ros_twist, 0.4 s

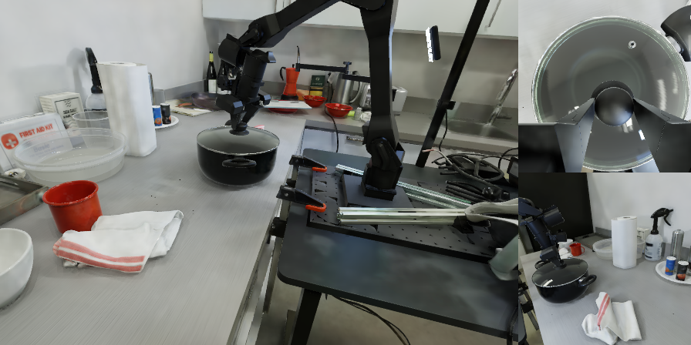R 380 -133 153, 24 -9 -97, -33 -94 0, 41. Camera 177 557 368, 17 -87 -46, -97 -22 7

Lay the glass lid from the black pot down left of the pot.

twist: {linear: {x: 0.001, y: 0.004, z: 0.029}, angular: {x: 0.00, y: 0.00, z: 0.01}}
gripper: {position: 0.000}
